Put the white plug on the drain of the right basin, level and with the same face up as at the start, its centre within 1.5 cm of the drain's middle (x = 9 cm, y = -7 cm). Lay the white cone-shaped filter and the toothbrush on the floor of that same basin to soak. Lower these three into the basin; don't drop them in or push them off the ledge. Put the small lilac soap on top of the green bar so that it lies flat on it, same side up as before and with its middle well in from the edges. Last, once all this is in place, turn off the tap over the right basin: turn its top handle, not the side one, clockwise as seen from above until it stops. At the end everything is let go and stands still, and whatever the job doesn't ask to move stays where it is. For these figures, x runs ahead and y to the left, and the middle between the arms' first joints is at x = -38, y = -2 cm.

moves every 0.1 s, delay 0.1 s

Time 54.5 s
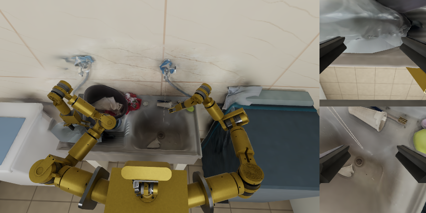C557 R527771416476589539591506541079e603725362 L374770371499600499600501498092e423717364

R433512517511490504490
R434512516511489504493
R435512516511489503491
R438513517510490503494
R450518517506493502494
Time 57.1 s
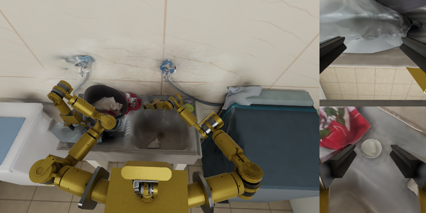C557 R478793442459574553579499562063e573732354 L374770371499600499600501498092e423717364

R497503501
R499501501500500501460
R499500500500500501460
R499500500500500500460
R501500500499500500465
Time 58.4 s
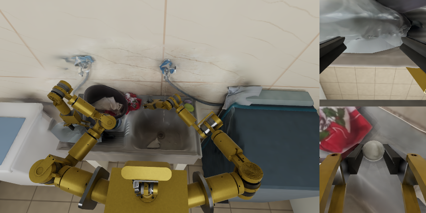C557 R477793442458574552578500562036e574731354 L374770371499600499600501498092e423717364

R505480490
R509473484500501500490
R523486471500502499490
R534500459500503498490
R542517454499503498490
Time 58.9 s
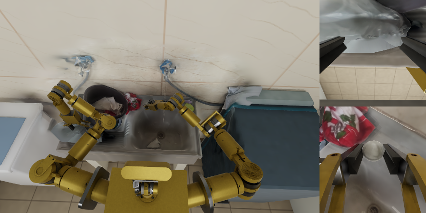C557 R484785429461575553581501559036e582735355 L374770371499600499600501498092e423717364

R542523453499502499490
R540536456499502498490
R535545459499502498490
R530552463
R527557466499501499490
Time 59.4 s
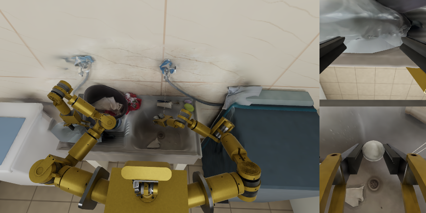C557 R501802407464576554583500556036e600751351 L374770371499600499600501498092e423717364

R524560470
R520561472499501499490
R513556482
R506551490
R504536496
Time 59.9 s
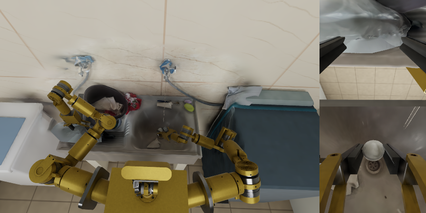C557 R508829398465576554584500554035e609764341 L374770371499600499600501498092e423717364

R503524496
R501510498
R500503499
hold
hold
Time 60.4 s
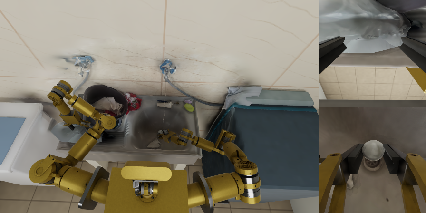C557 R509836397466577554584500554035e610767338 L374770371499600499600501498092e423717364

R501506499
R501512498
R502519497
R501522496
R501518496
R501514497
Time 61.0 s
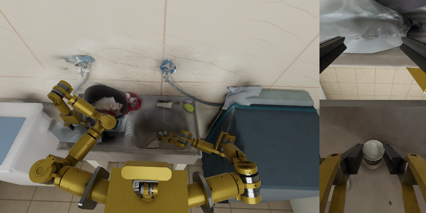C557 R509844396466577554584500554035e610769335 L374770371499600499600501498092e423717364

R500507499499500499518
R500503499499500499518
R499499500500500500516
R500500500500500500506
hold
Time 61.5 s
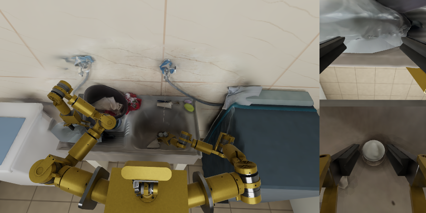C557 R510846396466578553584500554051e610769335 L374770371499600499600501498092e423717364

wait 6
R500493500
R500487500
R500472502501499500500
R501461503501498500500
R502448510501493497506
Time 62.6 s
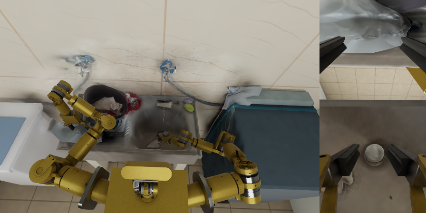C557 R510834395465579551582499557051e610762341 L374770371499600499600501498092e423717364

R505441516501489494506
R507432524502487492509
R509430525502485491506
R508429528502484492509
R510429529502484492506
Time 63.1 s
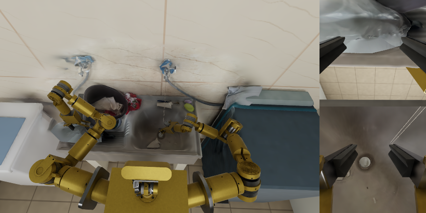C557 R513805402465584542563488576060e611743354 L374770371499600499600501498092e423717364

R513433535502483490508
R513437540502481489505
R515448548501479488500
R517456553501478488500
R512476547500484491500
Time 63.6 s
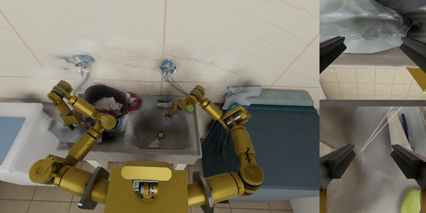C557 R524779423471591530524476594066e606720363 L374770371499600499600501498092e423717364

R504493540500489494500
R498506523500495497500
R494510510
R496507503
R499502500
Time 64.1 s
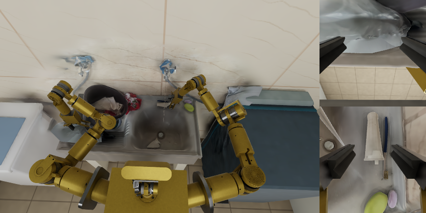C557 R524779434473592528514475596066e597710364 L374770371499600499600501498092e423717364

hold
hold
R498505501
R497509503
R495516505
R493522506500499500500
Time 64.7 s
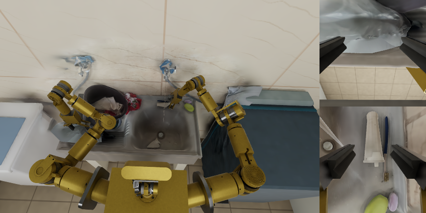C557 R523782436473592528514475596066e595712363 L374770371499600499600501499092e423717364

R493524505
R493522504
R494517503
R496512502
R498507501
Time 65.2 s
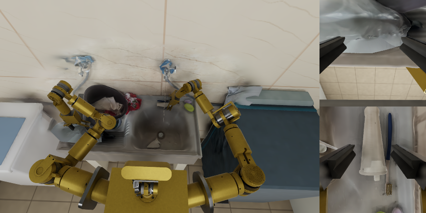C557 R520792439472592528513475596066e590714363 L374770371499600499600501499092e423717364

R498504500
R499502500499500500460
R500501500500500500460
R499499499500500500460
R501500500500500500460
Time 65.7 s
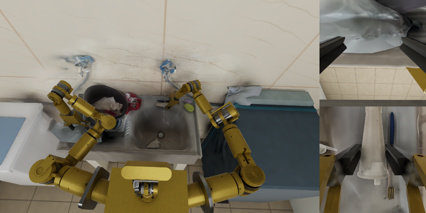C557 R519793439472592527513475596044e589715362 L374770371499600499600501499092e423717364

R501500500500500500460
R500500500500500500460
hold
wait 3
R500493498
R500486497
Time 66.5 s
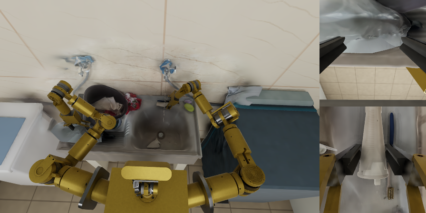C557 R519792438472592527513476596044e593715363 L374770371499600499600501499092e423717364

R505480487501501500490
R509476476503503499490
R521494460506507498490
R528510446508510497490
R532530442507508496490
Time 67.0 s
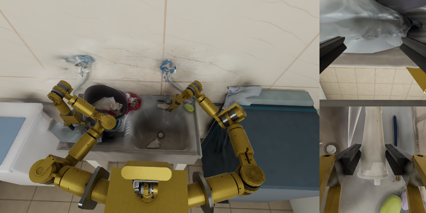C557 R524786421477590536524469592044e604720363 L374770371499600499600501499092e423717364

R528538445507506497490
R524551450505505498490
R520558455503504498490
R517563460502503498490
R513565463502502499490
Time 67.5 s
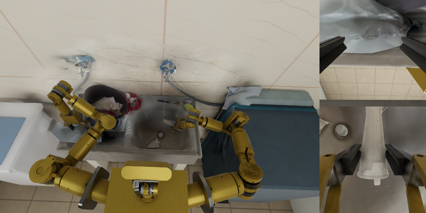C557 R536814397485587548534459585044e616738356 L374770371499600499600501499092e423717364

R509562474
R505557485
R504540494
R503526495
R500512498
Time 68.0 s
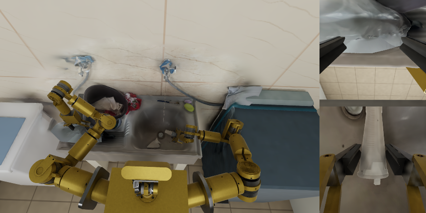C557 R537834392486587548534459585044e619749351 L374770371499600499600501499092e423717364

R500504499
hold
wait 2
R500506500
R500513500
R501519499
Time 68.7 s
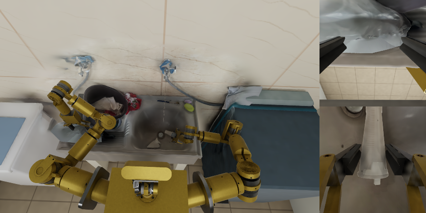C557 R537838392486587548534459584044e619752349 L374770371499600499600501499092e423717364

R501522498
R501518498
R501514498
R500507499500500499517
R500503499500500499517
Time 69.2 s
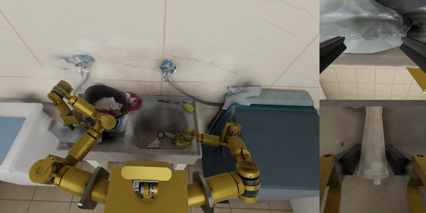C557 R537845392486587548534459585045e618754347 L374770371499600499600501499092e423717364

R499500500500500500515
R500500500500500500506
hold
hold
hold
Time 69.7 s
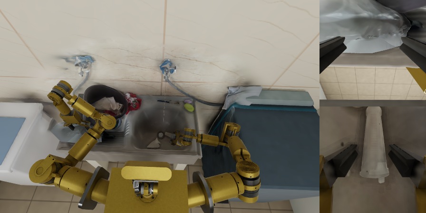C557 R537845392486587548534458584058e618754348 L374770371499600499600501499092e423717364

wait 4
R500493500
R500486500
R500470502
R500457502
R496446511499501504500
R494442517498502506500
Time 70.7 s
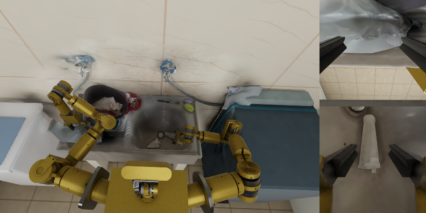C557 R537829391485588546534461586058e619747352 L374770371499600499600501499092e423717364

R494436528498503508495
R492433533497503511495
R493433538497504512495
R494434540497505512492
R493443549496505513492
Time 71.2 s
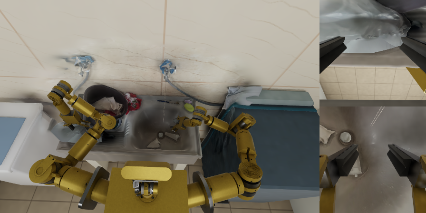C557 R533797405471587541544474586052e624733357 L374770371499600499600501499092e423717364

R493451557495505514492
R496470564494506514492
R496484569494506514492
R493501557495505511492
R489510544496503508500
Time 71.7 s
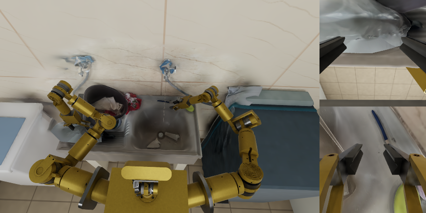C557 R531782438454580538555492583038e623728360 L374770371499600499600501499092e423717364

R488513525497501504500
R489512512
R493507504
R497502500
hold
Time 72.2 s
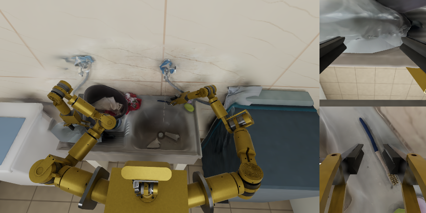C557 R527787445452580536556496583036e614729361 L374770371499600499600501499092e423717364

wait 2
R497503503
R494505505501500499500
R489508505502500499500
R487510506502500499500
R490510504
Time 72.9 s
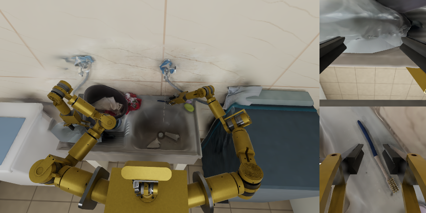C557 R524790448453579538556494583036e612729361 L374770371499600499600501499092e423717364

R493508502
R497507501
R498507500
R499506500501500500495
R500504500501500500495
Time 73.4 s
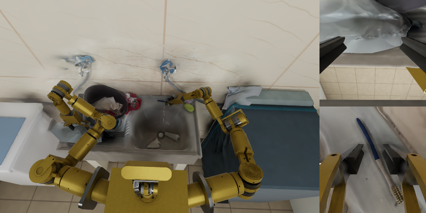C557 R522793448453580538556494583035e609730361 L374770371499600499600501499092e423717364

R500500500500500500493
R500500500500500500500
R500500503
hold
hold
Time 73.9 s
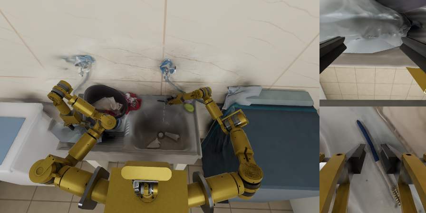C557 R522793449453579539556493583029e609731361 L374770371499600499600501499092e423717364

R501501499
R502502498499500499500
R501503499499500499495
R500502500500500500495
R499502499500500500492
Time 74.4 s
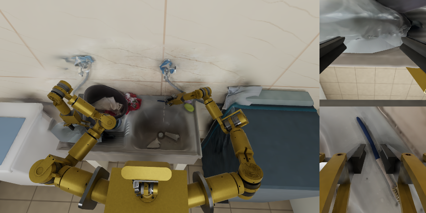C557 R522794449453579538556493583025e609731361 L374770371499600499600501499092e423717364

R500502500500500500492
R500501500500500500492
R501501499500500500492
R500501500500500500492
R500501500500500500494
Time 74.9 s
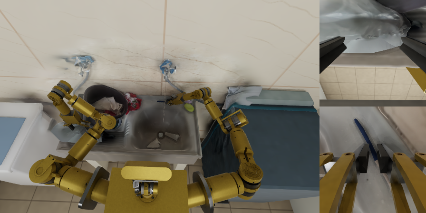C557 R522794448453579538556493583013e609731361 L374770371499600499600501499092e423717364

R500500500500500500495
R501500500500500500495
R500500499500500500495
R500501499500500500506
hold
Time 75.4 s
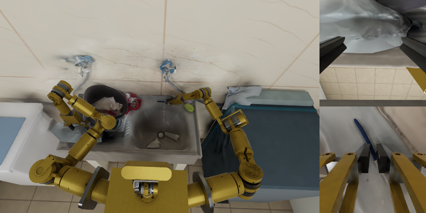C557 R522794448453579539556493583012e609731361 L374770371499600499600501499092e423717364

hold
hold
R500493499
R500486497
R501478487500501499500
R502473477499501498500
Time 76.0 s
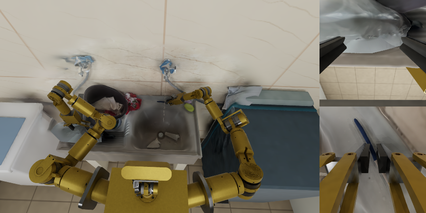C557 R522790445454580538557494582012e610730361 L374770371499600499600501499092e423717364

R505485457498503495500
R507498442496505493500
R508507434496504492500
R508510432496505493500
R507520434496504494500
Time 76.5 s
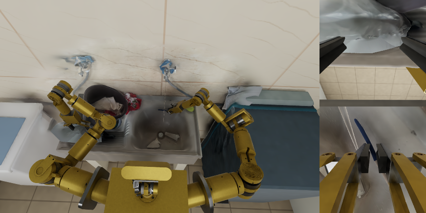C557 R524788416466587535564494577012e615730360 L374770371499600499600501499092e423717364

R506529436496503494500
R506540441497503494500
R504547445497502495500
R504554451497501497500
R503556456497501497500
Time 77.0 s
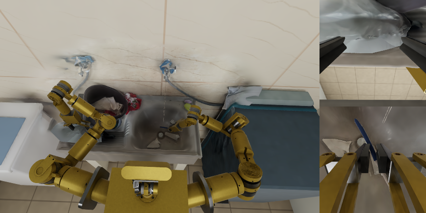C557 R527809388476592532569493572012e615740356 L374770371499600499600501499092e423717364

R503555470498501498500
R500552484
R502538492
R503525494
R501511498
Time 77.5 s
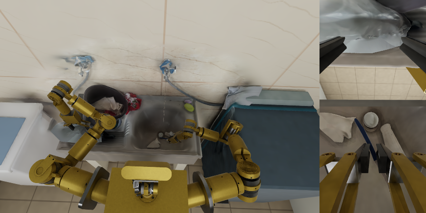C557 R527831380478593531569493572012e615751350 L374770371499600499600501499092e423717364

R501503499
hold
hold
R500506500
R500512500
R501517499499499499500
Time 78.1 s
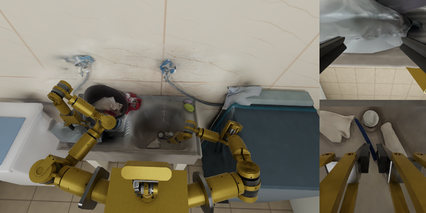C557 R527835380478593530569493572012e616753349 L374770371499600499600501499092e423717364

R501519498
R500517499
R500516498500499500500
R500509498500499500514
R501503498500500500512
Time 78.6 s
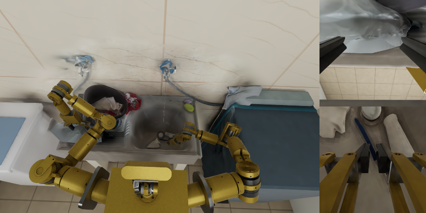C557 R527842380478593530568493573017e616756347 L374770371499600499600501499092e423717364

R500500500500500500509
hold
hold
hold
hold
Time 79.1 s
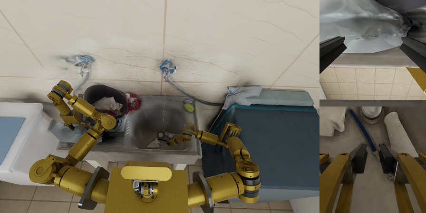C557 R527842380478593530568493573022e616756347 L374770371499600499600501499092e423717364

hold
hold
hold
R500493500
R500487501
R500472503
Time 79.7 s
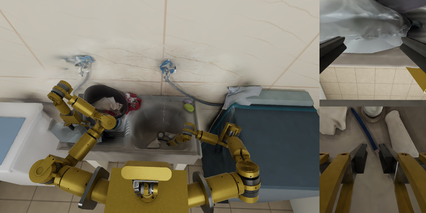C557 R527840379478593529568493573022e616754348 L374770371499600499600501499092e423717364

R500459504
R504450513502505501509
R508447519503509502509
R515445528504515503522
R521443535504520503517
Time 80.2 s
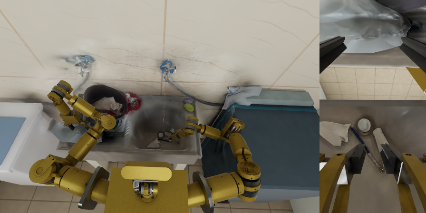C557 R532816385481592534577493563034e615745354 L374770371499600499600501499092e423717364

R524442537505521503526
R523442538505521504518
R525447542505522504522
R527451546505523504514
R529460551505524503512
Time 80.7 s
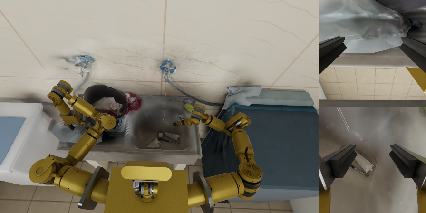C557 R546789405492588546596494526068e615733359 L374770371499600499600501499092e423717364

R530468556505525503506
R530477557504524504500
R529482556504522504500
R523495548503516502500
R515507540502511501500
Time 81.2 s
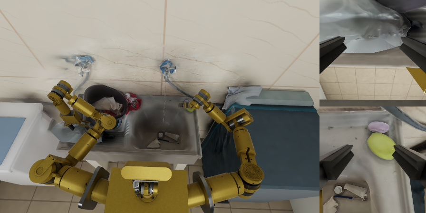C557 R562778434509584553599499486072e613726362 L374770371499600499600501499092e423717364

R508512525500505501500
R503512512
R501507505
R500503501
hold
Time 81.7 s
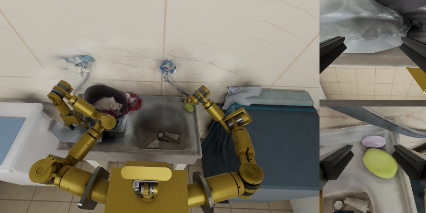C557 R564782441510584553598500481072e612726362 L374770371499600499600501499092e423717364

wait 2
R501505504
R502510508
R504517513
R505521517
R504521513
